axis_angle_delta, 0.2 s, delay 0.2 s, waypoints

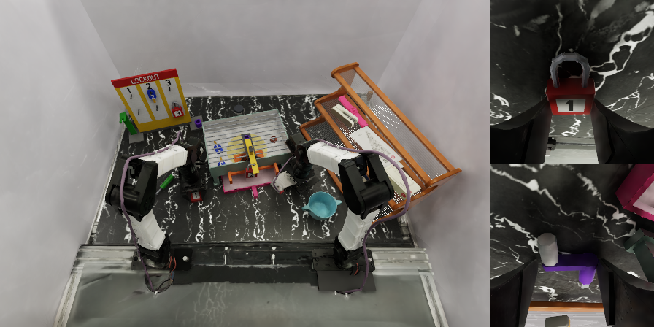R 309 -198 15, 3 7 -100, 79 61 7, 67. L 227 210 14, -6 -1 -100, 20 -98 0, 42. Camera -192 2 962, 51 2 -86, 1 -100 -2

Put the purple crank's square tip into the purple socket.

right position: -0.3 0.3 0.0; rotation: -0.31 0.48 0.82 0.9; gripper: 2.6
left position: 0.0 0.0 0.0; rotation: 0.15 -0.03 0.99 0.7; gripper: 0.0
